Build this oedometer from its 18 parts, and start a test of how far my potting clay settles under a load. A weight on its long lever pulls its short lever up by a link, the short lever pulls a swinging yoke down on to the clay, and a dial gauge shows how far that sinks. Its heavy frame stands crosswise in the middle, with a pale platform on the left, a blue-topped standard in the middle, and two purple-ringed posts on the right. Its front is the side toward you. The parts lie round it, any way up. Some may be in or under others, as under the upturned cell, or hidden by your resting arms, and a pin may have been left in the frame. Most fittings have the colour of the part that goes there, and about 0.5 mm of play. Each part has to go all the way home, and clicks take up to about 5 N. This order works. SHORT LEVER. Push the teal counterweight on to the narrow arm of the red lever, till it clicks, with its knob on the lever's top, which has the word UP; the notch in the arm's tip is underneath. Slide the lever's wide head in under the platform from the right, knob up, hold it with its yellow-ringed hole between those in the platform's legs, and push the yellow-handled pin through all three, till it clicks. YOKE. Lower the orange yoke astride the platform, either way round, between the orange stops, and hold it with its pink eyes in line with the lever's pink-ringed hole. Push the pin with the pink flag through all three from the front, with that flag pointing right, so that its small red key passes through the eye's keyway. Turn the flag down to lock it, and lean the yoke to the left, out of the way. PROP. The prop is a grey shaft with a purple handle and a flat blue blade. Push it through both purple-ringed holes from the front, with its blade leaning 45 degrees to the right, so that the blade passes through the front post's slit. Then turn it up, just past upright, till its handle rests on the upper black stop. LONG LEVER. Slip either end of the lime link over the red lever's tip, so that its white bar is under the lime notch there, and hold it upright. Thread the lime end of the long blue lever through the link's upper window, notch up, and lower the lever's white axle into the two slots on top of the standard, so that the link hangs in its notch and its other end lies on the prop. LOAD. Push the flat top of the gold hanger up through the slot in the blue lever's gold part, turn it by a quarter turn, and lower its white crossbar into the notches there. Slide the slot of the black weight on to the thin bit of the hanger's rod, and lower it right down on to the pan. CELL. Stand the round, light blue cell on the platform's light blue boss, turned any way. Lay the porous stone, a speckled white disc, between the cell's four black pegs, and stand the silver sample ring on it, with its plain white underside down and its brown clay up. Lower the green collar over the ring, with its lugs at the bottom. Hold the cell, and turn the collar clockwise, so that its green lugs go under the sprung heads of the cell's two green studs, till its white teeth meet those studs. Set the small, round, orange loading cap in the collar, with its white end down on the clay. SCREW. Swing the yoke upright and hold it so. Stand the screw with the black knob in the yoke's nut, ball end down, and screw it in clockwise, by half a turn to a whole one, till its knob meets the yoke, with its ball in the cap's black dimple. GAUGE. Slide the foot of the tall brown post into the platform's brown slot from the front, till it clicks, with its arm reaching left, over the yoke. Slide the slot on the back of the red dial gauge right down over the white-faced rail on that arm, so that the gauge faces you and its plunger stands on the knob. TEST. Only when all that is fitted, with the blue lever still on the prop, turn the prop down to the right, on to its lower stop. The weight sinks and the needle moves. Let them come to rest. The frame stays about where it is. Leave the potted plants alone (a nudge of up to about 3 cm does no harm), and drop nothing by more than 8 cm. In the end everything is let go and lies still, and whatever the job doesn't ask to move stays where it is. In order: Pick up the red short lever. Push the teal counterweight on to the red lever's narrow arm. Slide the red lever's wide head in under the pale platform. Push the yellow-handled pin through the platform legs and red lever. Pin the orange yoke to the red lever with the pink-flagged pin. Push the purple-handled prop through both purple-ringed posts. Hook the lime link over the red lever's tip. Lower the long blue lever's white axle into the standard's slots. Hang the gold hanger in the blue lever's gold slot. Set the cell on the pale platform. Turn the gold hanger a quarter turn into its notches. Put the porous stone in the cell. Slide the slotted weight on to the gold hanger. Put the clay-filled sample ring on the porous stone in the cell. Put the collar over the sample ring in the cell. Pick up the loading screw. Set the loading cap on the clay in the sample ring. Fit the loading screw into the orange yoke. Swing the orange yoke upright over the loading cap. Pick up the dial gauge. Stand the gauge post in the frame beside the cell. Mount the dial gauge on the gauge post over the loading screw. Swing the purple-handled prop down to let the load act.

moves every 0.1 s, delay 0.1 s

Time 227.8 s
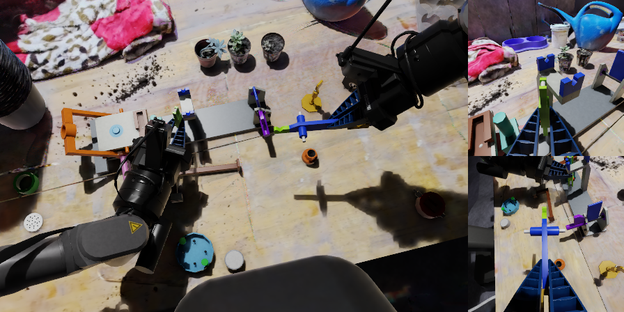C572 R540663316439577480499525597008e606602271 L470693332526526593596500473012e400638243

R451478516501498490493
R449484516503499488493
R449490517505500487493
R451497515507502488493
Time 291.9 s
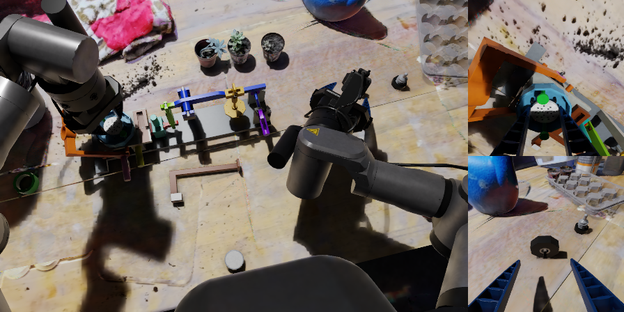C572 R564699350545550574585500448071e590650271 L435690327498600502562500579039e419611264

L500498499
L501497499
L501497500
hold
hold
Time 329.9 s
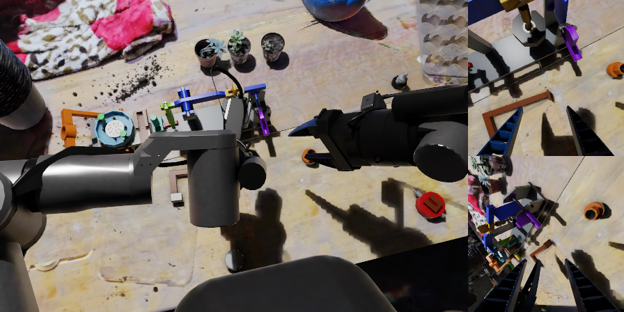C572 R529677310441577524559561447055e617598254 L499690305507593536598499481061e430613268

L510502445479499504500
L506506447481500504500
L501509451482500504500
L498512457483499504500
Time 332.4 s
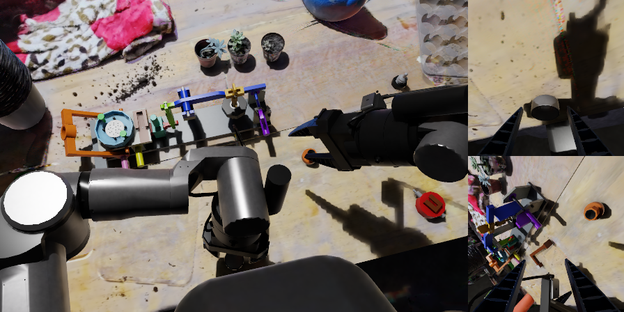C572 R529677310441577524559561447055e617598254 L498709259495597475598501482061e438627269

L500507499
L500505499500500500460
L501502500500500500460
L501500500500500500460
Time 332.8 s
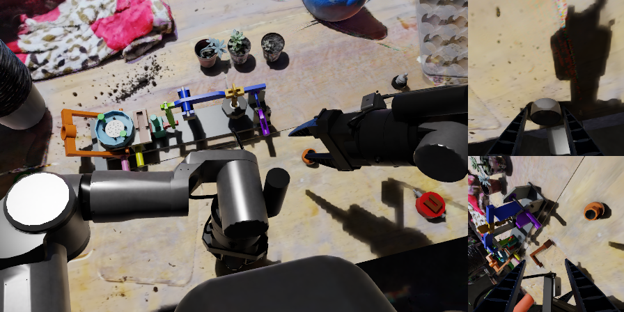C572 R529677310441577524559561447055e617598254 L498710259495597475598501482043e438629268

L501500500500500500462
L501500500500500500462
L501500500500500500462
hold
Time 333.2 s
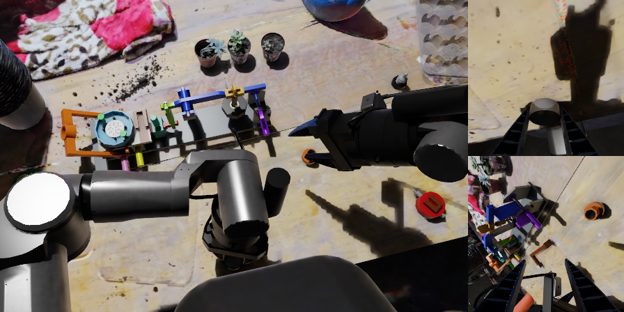C572 R529677310441577524559561447055e617598254 L498710259495597474598501482040e438628268

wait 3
L502487499499500499490
L503473497498501498490
L512473493494504490490
L521480487490506483490
L525483485488505478490
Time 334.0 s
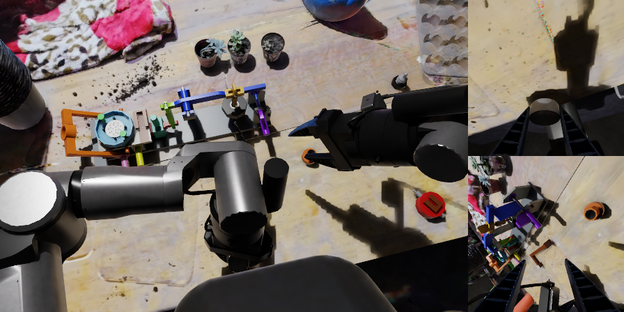C572 R529677310441577524559561447055e617598254 L501702256502595468597490478040e436627268

L526483487489504476490
L525481492490503475490
L525480495492503474490
L523478501494501473490
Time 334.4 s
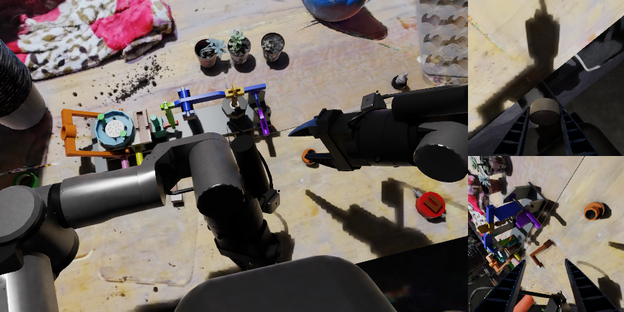C572 R529677310441577524559561447055e617598254 L512694251531583454585454474040e429635264

L520477504495500473490
L516476510497497473490
L514476514499496472490
L510476520502494473490
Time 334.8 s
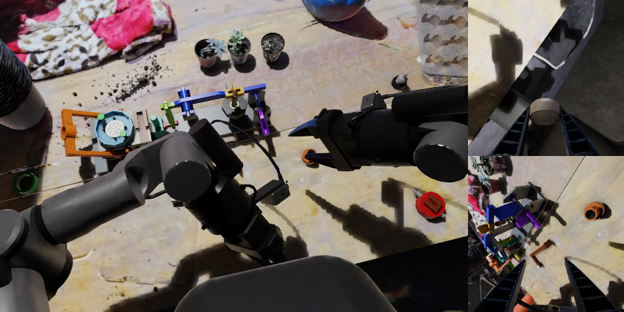C572 R529677310441577524559561447055e617598254 L520685253560563450559423475040e423644257

L507477524503492474490
L500479529505490475490
L496481532506488475490
L489483536508486477490e483517472
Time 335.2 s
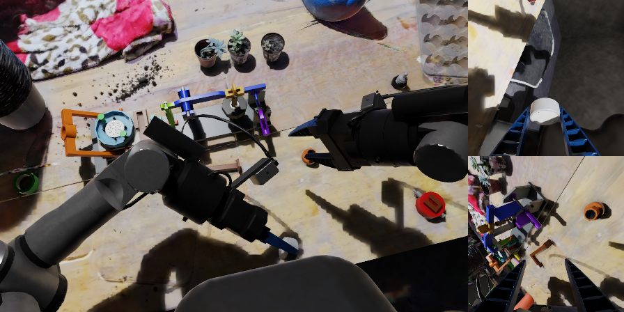C572 R529677310441577524559561447055e617598254 L522675263584538462529408473040e417653248

L484486538509484479490e485515471
L476491540511482483490
L472493541512481484490
L465497541513479487490
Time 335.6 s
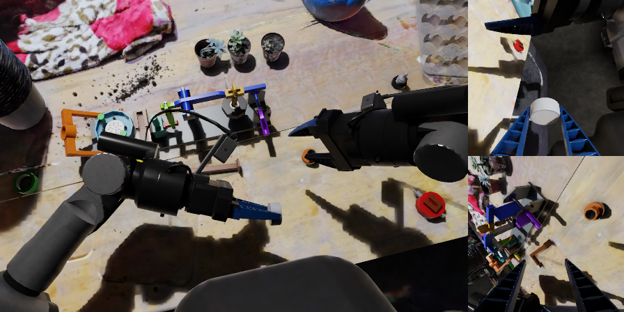C572 R529677310441577524559561447055e617598255 L515670278598516487509408461040e412660235

L461501541513478489490
R486496497 L459504535512480492490
R473492495 L460505531510481494490
R459488491 L465506525509484497490
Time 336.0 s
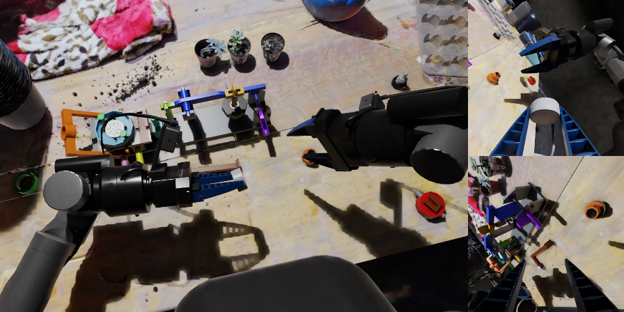C572 R527677310442578525558561446055e616599256 L500670293599502517510417446040e410665223

R456486491 L468507521507486498490
R451485489 L473506516506488499490
R449484489 L476506513505490499490
R451485488501497501500 L478505511505491500490
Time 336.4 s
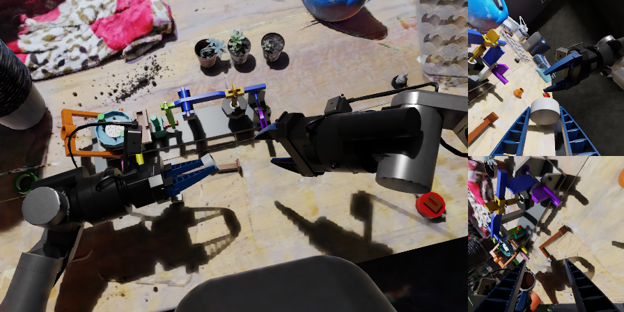C572 R510672306442578525558560446055e611604266 L488673300594497534520423440040e410668215

R455485489502498501500 L478506511504491500490
R464488492 L486503507502495500490
R470490492 L495501503
R474492494
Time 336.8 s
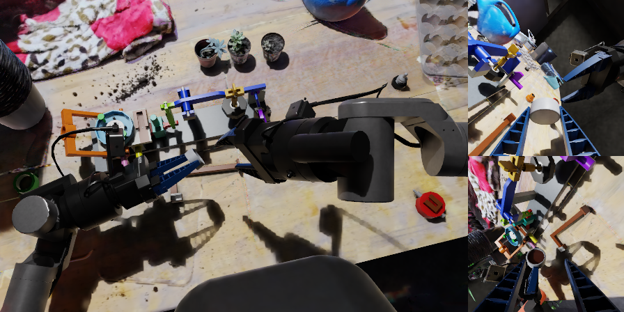C572 R494668302442577525559561447055e601608277 L481675304590496542525425438040e410669212

R474492495
R484494497
R494497499 Le504503499
Le504503499
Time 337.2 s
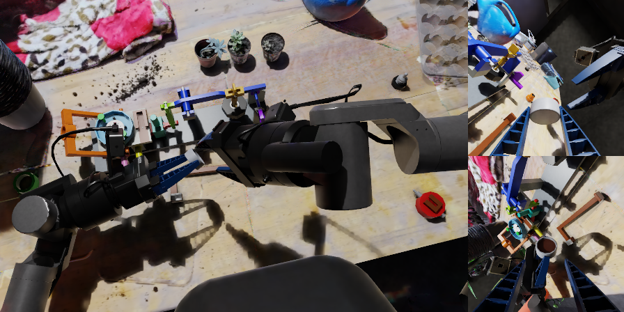C572 R487665301441577525559562448055e594610282 L481675304590495542525425438040e411669212

hold
hold
hold
R494507503499500501500
R489514506499501502500
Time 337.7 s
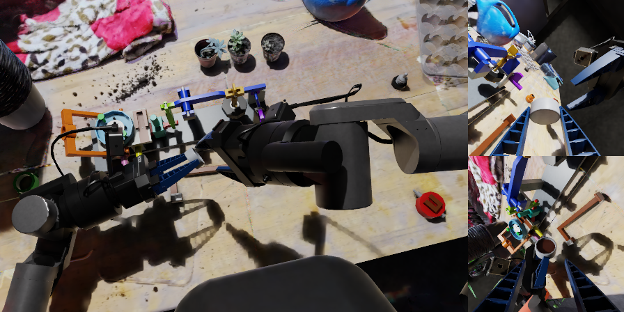C572 R486665301441577525559562448055e594610282 L481674304590495542525425438040e411670212

R493513502
R494512500
R493512503
R493513502499501500500
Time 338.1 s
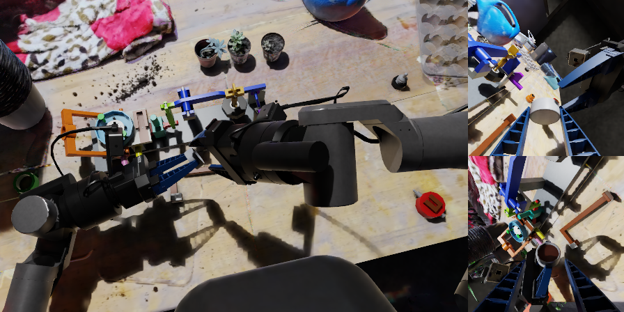C572 R483670303440576525557563447055e591614284 L481675304590495542525425438040e411670212

R494511501
R495509500
R496508501
R497507501
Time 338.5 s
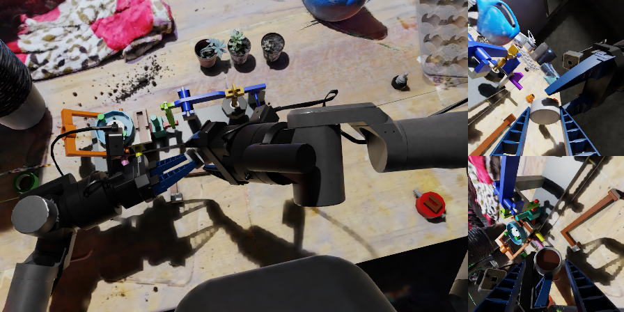C572 R480673304440576525557563447055e589617285 L481675304590495542525425438040e412670212

R497507501
R497507501
R497507500
R498505499500500500460
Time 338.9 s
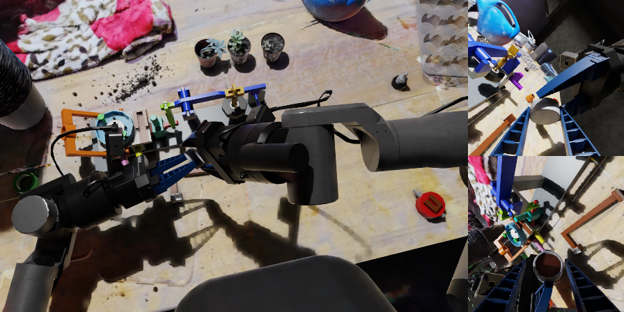C572 R479675305440576526557563446055e587618285 L481675304590495542525425438040e412670212

R499503499499500500460
R500501499500500501460
R499499499500500501461
R499499499500500500461
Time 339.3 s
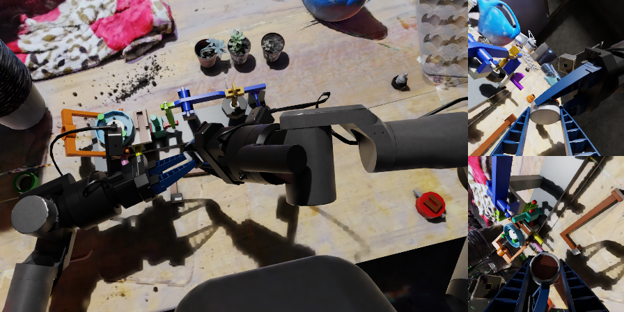C572 R479676305440576526556562446040e587619286 L481675304590495543525426438040e412670212

R499499500500500500461
hold
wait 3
L500500499500500500514
L500500499500500500510
